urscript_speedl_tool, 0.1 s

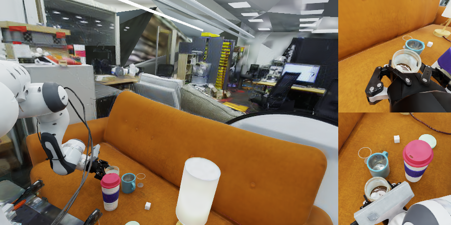R -283 723 825, 83 52 20, 25 -2 -97, 87. Camera 791, 3 34 94, 100 -8 0

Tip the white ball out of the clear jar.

speedl(in_tool([0.003, 0.002, 0.002, -0.04, -0.05, 0.00]), a=5)
rq_move(2)
